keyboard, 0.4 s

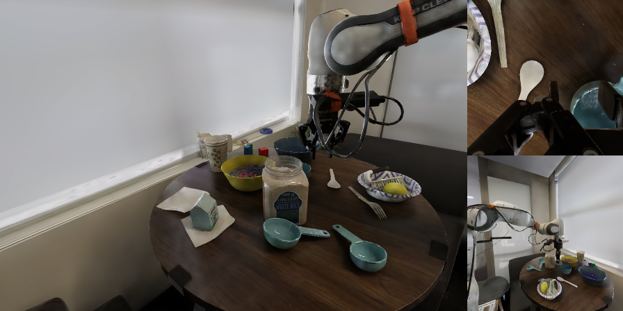R 225 270 608, 1 100 -2, -100 0 -6, 45. Camera 393, -3 38 92, 100 8 0

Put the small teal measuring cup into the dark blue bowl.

> a3 s49 q1
